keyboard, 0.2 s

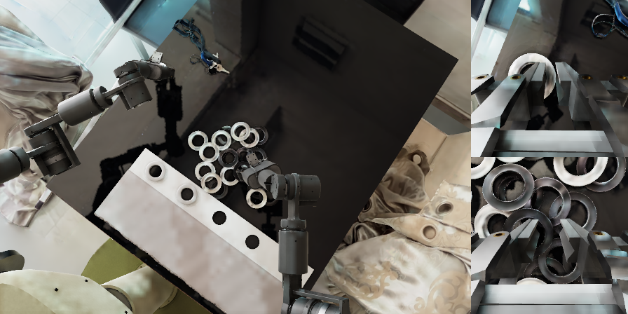R 47 1177 200, -15 94 30, 90 1 43, 27. L -236 1173 525, 11 91 40, 97 -1 -24, 12. Camera 1202, 0 98 19, 100 0 0

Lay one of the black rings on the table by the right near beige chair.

R> f3 z3 L> f1 x3
